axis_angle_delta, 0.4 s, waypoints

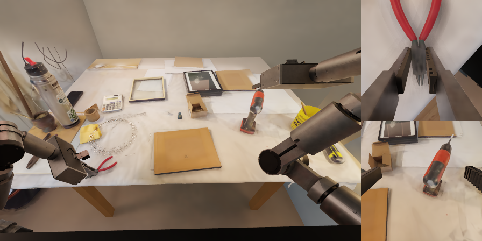R 580 -290 300, 76 0 -65, 0 -100 0, 92. L 448 340 18, 19 -22 -96, -76 -66 0, 15. Base. Head 0 45. Camera 144 4 573, 72 -1 -69, -2 -100 -1

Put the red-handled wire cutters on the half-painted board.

left position: 0.8 1.7 3.6; rotation: -0.23 -0.29 0.93 8.5; gripper: 0.0
base: 0.0 0.0 0.0
head: 0.0 -0.1
